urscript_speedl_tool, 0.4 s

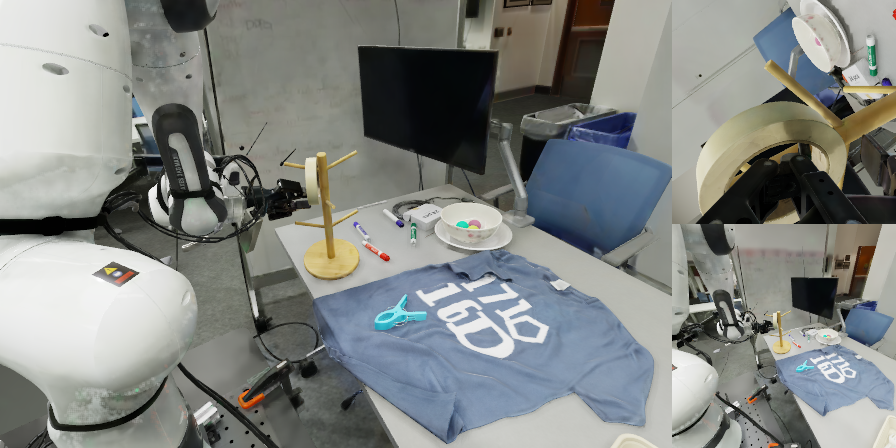R -95 369 812, 88 21 42, -40 81 44, 44. Camera 619, -4 48 88, 100 7 0

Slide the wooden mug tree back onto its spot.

speedl(in_tool([-0.019, 0.011, 0.010, 0.10, -0.21, -0.03]), a=5)
rq_move(127)
